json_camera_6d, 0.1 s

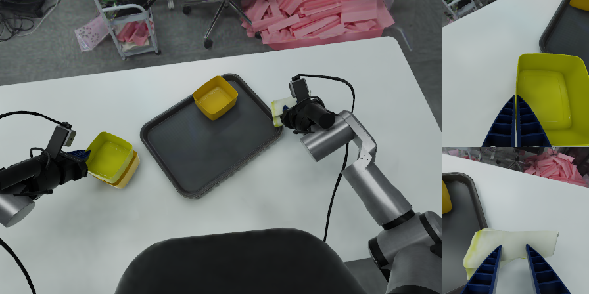R 225 -128 919, -9 -38 92, 94 -33 -5, 36. L -386 19 841, 22 -28 94, 93 35 -11, 2. Camera 904, 0 -38 -93
{"right": {"position": [0.225, -0.128, 0.919], "rotation": [-0.324, -0.862, -0.390, 0.942, -0.331, -0.051], "gripper": 0.036}, "left": {"position": [-0.386, 0.019, 0.841], "rotation": [0.293, -0.896, -0.333, 0.931, 0.346, -0.113], "gripper": 0.002}}

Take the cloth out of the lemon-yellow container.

{"right": {"position": [0.241, -0.129, 0.927], "rotation": [-0.294, -0.880, -0.372, 0.954, -0.297, -0.053], "gripper": 0.031}, "left": {"position": [-0.379, 0.019, 0.844], "rotation": [0.281, -0.894, -0.348, 0.932, 0.341, -0.124], "gripper": 0.000}}
